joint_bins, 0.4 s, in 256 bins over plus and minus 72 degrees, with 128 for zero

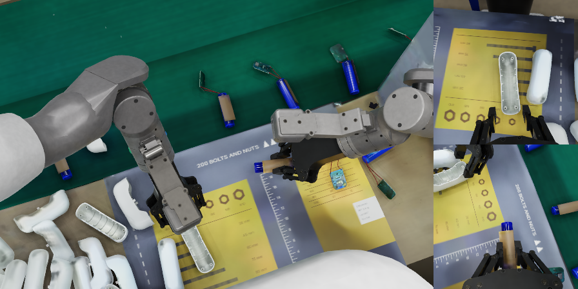R joints 78 70 -124 -109 46 6 20, 309 -156 76, 16 62 -77, 97 -24 0, 17. L joints -84 10 128 -70 -26 -35 -63, 276 20 47, -55 -9 -83, -16 99 0, 40. Camera 124 15 889, 29 -10 -95, -32 -95 0

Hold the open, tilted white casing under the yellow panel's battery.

128 128 128 128 128 128 128 0 133 126 129 131 132 128 132 123
